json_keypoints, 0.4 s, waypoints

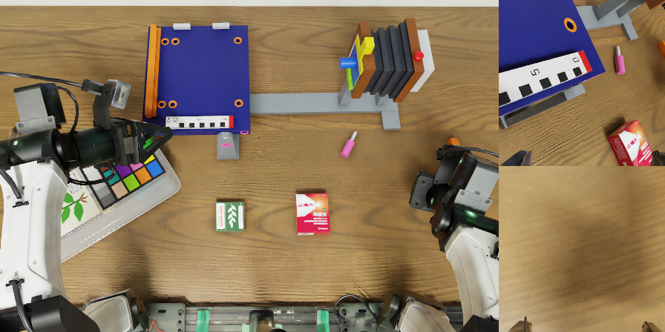R 269 -346 70, 55 -17 -82, -24 -97 4, 43. L 313 184 228, 43 -77 -48, -41 -64 65, 46. Camera 22 31 890, 33 -1 -94, 0 -100 1
{"right": {"points": [203.1, -326.3, 167.9, 276.4, -315.9, 68.4, 261.4, -376.9, 70.8]}, "left": {"points": [261.6, 275.7, 285.8, 299.2, 162.8, 249.6, 326.1, 204.5, 206.8]}}

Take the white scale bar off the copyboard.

{"right": {"points": [236.7, -450.9, 190.3, 294.0, -415.1, 86.2, 299.0, -478.5, 86.6]}, "left": {"points": [299.5, 251.3, 304.8, 307.3, 145.0, 240.6, 351.7, 185.4, 213.0]}}
